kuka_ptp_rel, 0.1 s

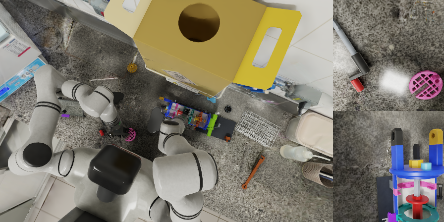R joints -43 -73 -31 -116 -78 -24 -170, 316 -136 85, 32 -12 -94, 95 8 31, 25. L joints -55 -90 116 119 85 105 -296, 117 94 80, -32 -13 -94, 39 -92 0, 12. Camera 216 -84 933, 10 4 -99, 41 -91 0

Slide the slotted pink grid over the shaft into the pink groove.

R: GRIP(26.0)
L: GRIP(11.8)
